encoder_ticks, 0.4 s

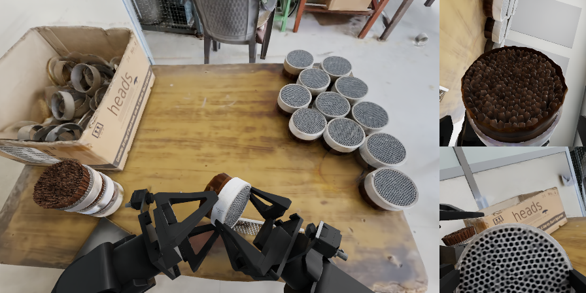R joints -22 16 34 -60 -38 38 -20, 498 -31 134, 61 76 23, 78 -53 -34, 75. L joints 12 11 3 84 80 23 -57, 481 4 138, 55 -82 -14, 30 4 95, 100. Camera 444 -28 443, 46 8 -89, 6 -100 -6
1799,2226,2431,1361,1615,2483,1815,75,2186,2176,2086,3008,2957,2314,1400,100

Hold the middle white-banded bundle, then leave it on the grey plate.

1799,2230,2430,1354,1617,2481,1816,60,2234,2164,2033,2918,3014,2285,1461,100
